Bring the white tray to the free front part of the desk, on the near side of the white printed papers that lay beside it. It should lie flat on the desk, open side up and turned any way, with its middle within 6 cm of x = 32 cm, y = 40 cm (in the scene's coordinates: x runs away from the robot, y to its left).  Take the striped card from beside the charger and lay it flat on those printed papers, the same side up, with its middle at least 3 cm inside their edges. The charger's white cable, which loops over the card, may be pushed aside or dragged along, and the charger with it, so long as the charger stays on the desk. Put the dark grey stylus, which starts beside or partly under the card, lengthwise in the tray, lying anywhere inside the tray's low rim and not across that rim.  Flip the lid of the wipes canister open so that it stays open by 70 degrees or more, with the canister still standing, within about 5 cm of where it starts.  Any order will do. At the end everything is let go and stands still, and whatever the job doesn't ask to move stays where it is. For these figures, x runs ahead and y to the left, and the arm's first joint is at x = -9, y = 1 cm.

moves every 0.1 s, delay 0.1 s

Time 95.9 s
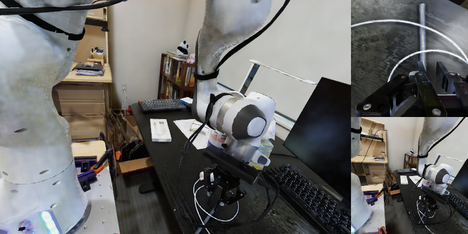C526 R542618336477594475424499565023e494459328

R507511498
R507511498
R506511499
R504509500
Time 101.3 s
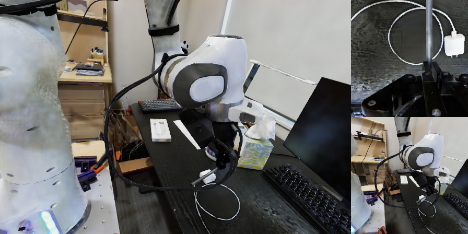C526 R543588348521598505468501595008e459440321

R491496514497496510493
R493497513498496510493
R493497513498496509493
R494496513499496509493
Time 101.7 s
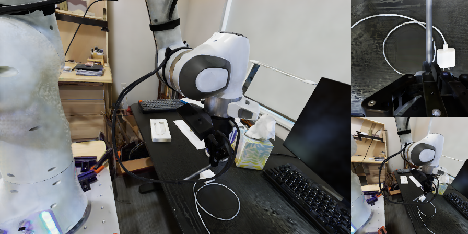C526 R538588350511599502465502593008e458440321

R495496513499497508493
R495496513499497508493
R495496514500497508493
R496496514500497507493
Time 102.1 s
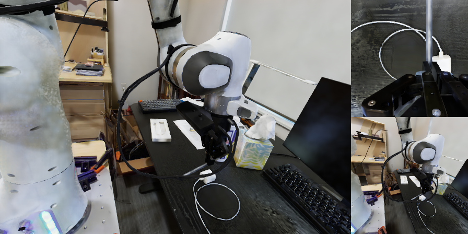C526 R536588351506600500463502593008e458440321

R498496512500497506493
R501496511501498505493
R502496509501498504493
R503496509501498503493
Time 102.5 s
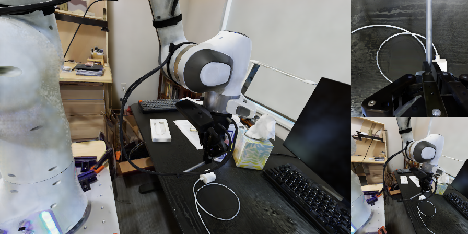C526 R534588352503600499462502592008e457440322

R503496509501498503493
R503496509501498503493
R503497508
R503498506
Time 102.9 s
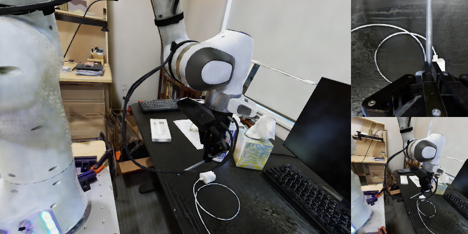C526 R534588354501600500460501592008e457440322

R501501503
R500502500
R500503499
R500502499
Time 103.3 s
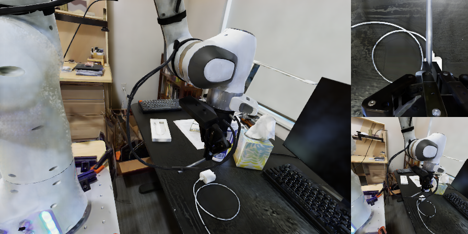C526 R535587355500600500460500592008e458440322

hold
hold
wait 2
R502500510500496500493e503501503
R504502539499484499493e512504514
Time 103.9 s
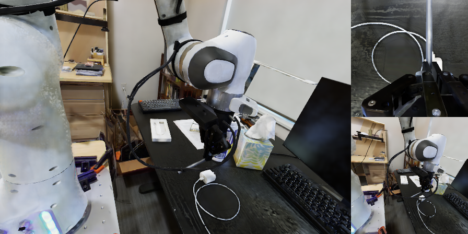C526 R535588355500600500459500591008e459440323

R501506584498467499493e523510530
R490512633497450500493e533519550
R489513609497460500493e529517544
R471521630496452500493e530525557
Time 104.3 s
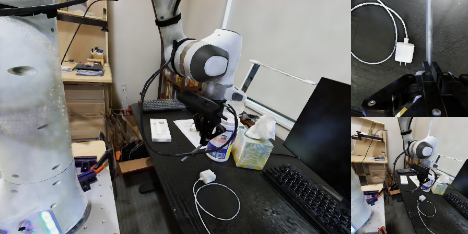C526 R533587380501600501433500574008e462443330

R449527644496443500493e526533568
R459522609497455500493e520528554
R435526622498453501493e513534562
R420528617498451500493e505537563
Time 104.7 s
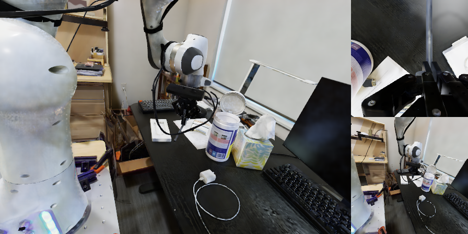C526 R517592420500600500405500532008e467449346

R441521584498463499493e503530547
R437521576499467500493e499529544
R456517551499475499493e499523532
R479511531499483499493e501516520
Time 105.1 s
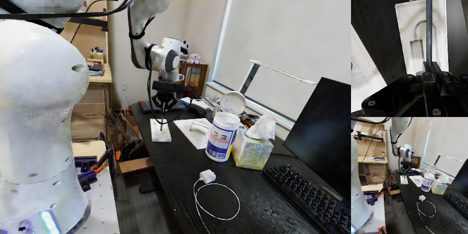C526 R492598448498600501400499493008e467457360

R495507514499491498493
R506504504499495498493
R509502499499497498493
R509501497498498498493
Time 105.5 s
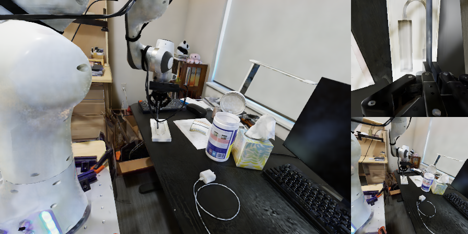C526 R487600454498600501401498484008e466460365

R509501496498499498493
R507501497
R505501498
R502501499
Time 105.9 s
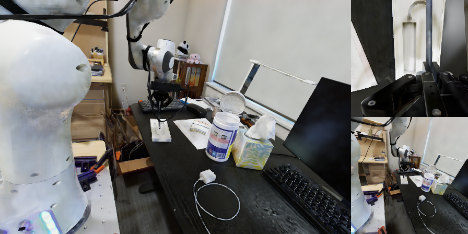C526 R489600454499600500402499482008e467461365

hold
hold
hold
hold
R499509500493500498493
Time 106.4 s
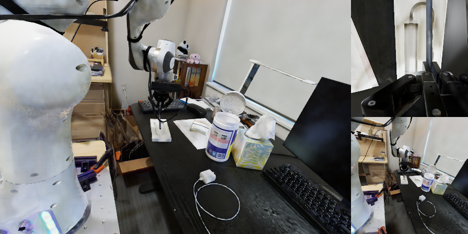C526 R489600453499600499402499482008e467461365

R499518499485500497493
R499526501480500496493
R498530505479500496493
R499526508484500496493
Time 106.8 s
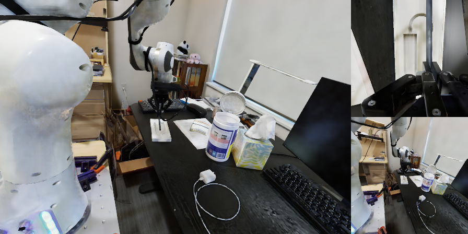C526 R489604451502599485402499482008e467465369

R500524509487500497493
R502520507490500498493
R502517506491499498493
R501514505493499498493
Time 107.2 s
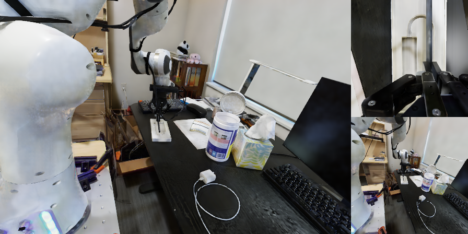C526 R489610451504595470402499483008e467474377

R500512505496499499493
R498511505
R498511503
R498511502
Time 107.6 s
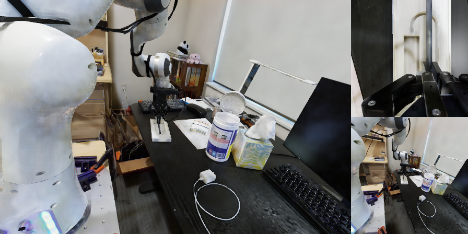C526 R490614452505594466402499482008e467479380

R498509502
R498506503
R497504503
R497502503
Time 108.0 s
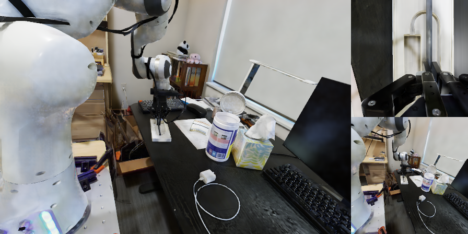C526 R490616452505594466402499482008e467480381

R497502502
R497502502
R497502502
R498502502
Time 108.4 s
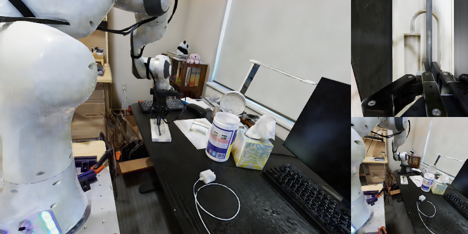C526 R490616452506594466402499482008e467480381

R499501502
hold
hold
R499500501501501500521
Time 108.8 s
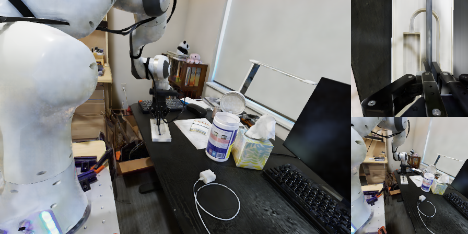C526 R490616452506594466402500481008e466481382

R499500501501501500521
R499491499504501501520
R499482496507500502511
R499468489514500503500
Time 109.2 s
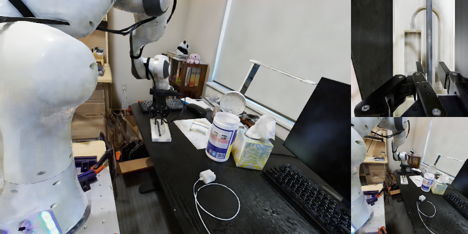C526 R490616454507594467402501482028e466479381

R499455481520500505500
R499446472524500507500
R497441466526499507500
R494454466518499506500
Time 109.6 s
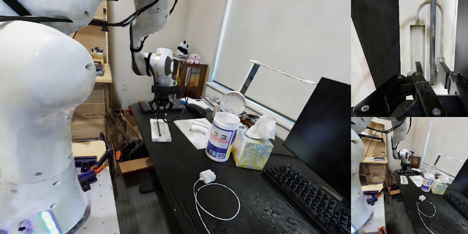C526 R492607455504599488401501483029e467469373

R491469469510498503500
R489484478504498502500
R487493487502497502500
R489496491501498502500
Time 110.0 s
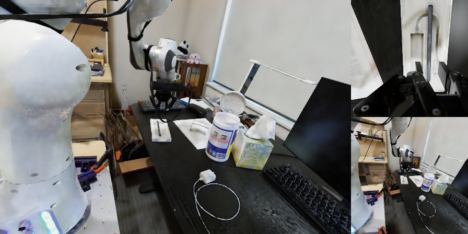C526 R493599449502600499401501484029e466459362

R492496493501498502500
R496495494
R499494495
R501496497
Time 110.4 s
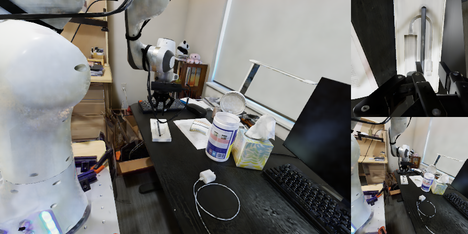C526 R490599448500600499402500482029e466458361

R500498499
hold
R499501501
R500501501
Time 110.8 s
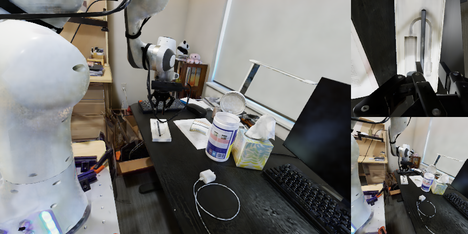C526 R490597447500600500402500482029e466456360

R500501501
R500501501
R500501501
R500501501
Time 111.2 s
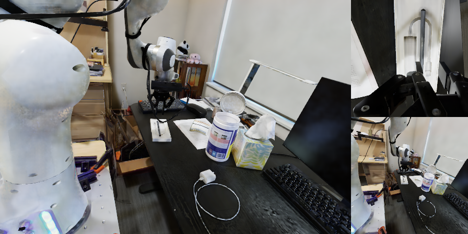C526 R490597447500600500402500482029e466456360

R500501501
R500501501
R500501501
R500501501
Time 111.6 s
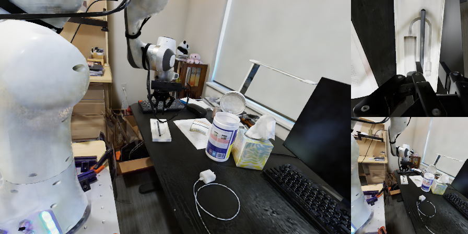C526 R490597447500600500402500482029e466456360

R500501501
R500501501
R500501501
R500501501
